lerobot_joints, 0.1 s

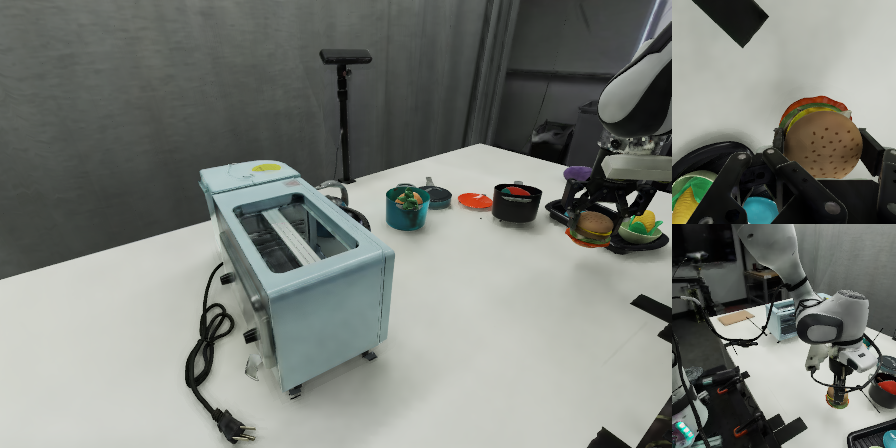R joints -3 18 -21 -137 14 154 14, 454 -221 94, 1 -1 -100, 76 65 0, 67. Camera 272 546 458, 71 -49 -50, -57 -82 -2
{"j1.pos": -3.2, "j2.pos": 17.9, "j3.pos": -21.0, "j4.pos": -136.9, "j5.pos": 14.1, "j6.pos": 154.2, "j7.pos": 14.3, "grip.pos": 80}

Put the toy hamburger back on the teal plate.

{"j1.pos": -6.4, "j2.pos": 19.0, "j3.pos": -22.2, "j4.pos": -130.2, "j5.pos": 13.2, "j6.pos": 147.6, "j7.pos": 11.1, "grip.pos": 32}
